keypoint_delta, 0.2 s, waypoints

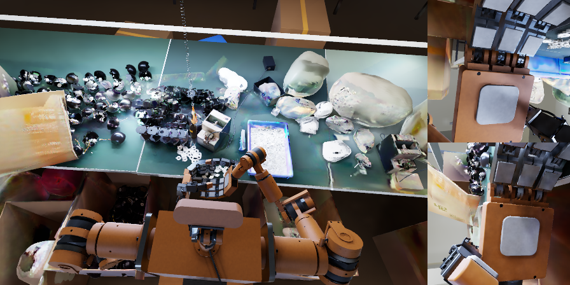R -15 1164 525, -92 -30 24, 38 -57 73, 114, tips -130 -32 146, -226 -161 107, -204 -194 104, -175 -220 94. L 9 1155 460, 96 -15 -24, 27 76 60, 111, tips -132 43 140, -204 168 110, -179 197 109, -150 222 99. Camera 1269, 2 86 52, 100 -2 0

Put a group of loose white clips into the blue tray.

R500500500499500501501500499t500499500i500500499m500500500r501500500 L497500488500497488496503496t499501499i500500499m500500499r500500500
